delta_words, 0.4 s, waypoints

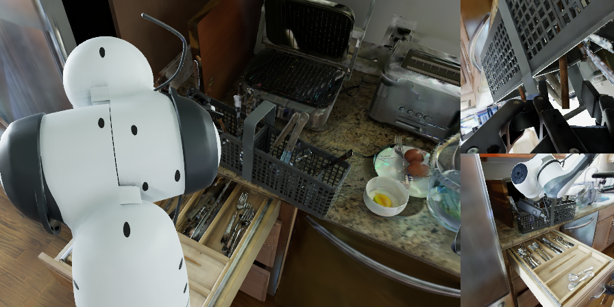R -27 679 689, 86 50 10, 9 -36 93, 40. Camera 866, 0 75 66, 100 0 0

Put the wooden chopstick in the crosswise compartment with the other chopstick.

R right 7 down 5 away 2 close 40
